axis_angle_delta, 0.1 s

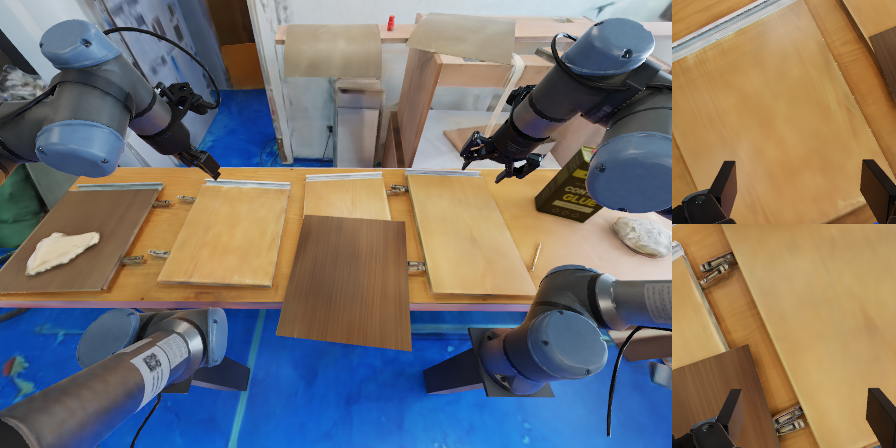R 350 -340 342, 29 1 -96, -40 -91 -13, 76. L 359 329 338, 30 -5 -95, -45 -89 -9, 76. Camera -113 2 761, 59 1 -81, 1 -100 0

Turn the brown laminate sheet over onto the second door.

right position: -3.5 6.4 -2.9; rotation: 0.07 0.22 -0.97 10.8; gripper: 7.0
left position: -3.0 -6.6 -3.4; rotation: 0.47 0.11 -0.87 11.4; gripper: 6.8
